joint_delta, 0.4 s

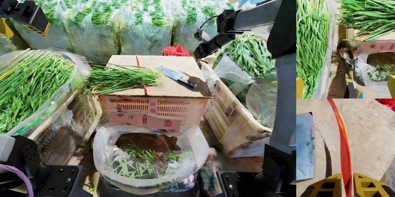R joints -1 131 112 -36 -25 -31, 573 -239 114, 51 42 -75, 62 -78 -1, 9. L joints 13 78 97 -83 7 12, 279 346 306, 45 -2 -89, -1 -100 2, 93. Camera -73 -1 404, 72 2 -69, 4 -100 0

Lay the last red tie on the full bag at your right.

R451424452522567539495
